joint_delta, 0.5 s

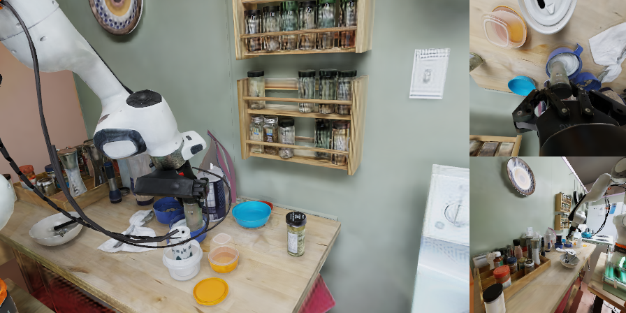R joints 35 1 -37 -151 55 172 -72, 491 -65 109, 40 9 -91, -27 96 -2, 50. Camera -81 -607 528, 77 53 -35, 54 -84 -7

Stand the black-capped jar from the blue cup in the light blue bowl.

R354387548524142399768460
